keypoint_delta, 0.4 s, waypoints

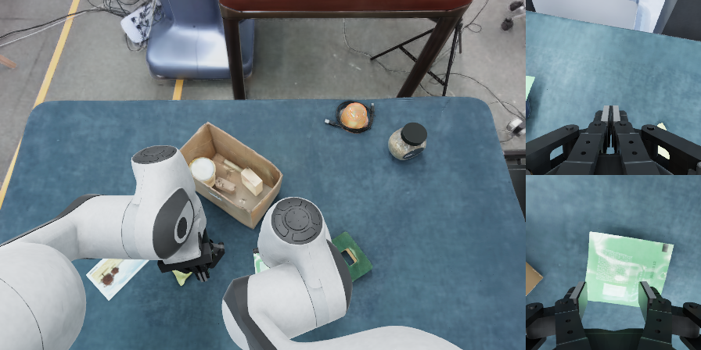R 21 756 114, -7 100 -1, 23 0 -97, 46. L -136 754 86, 11 88 -45, -98 1 -21, 1. Camera 866, 0 92 39, 100 0 0

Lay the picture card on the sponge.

R351505537488501496529501503 L324502471538501510525501519
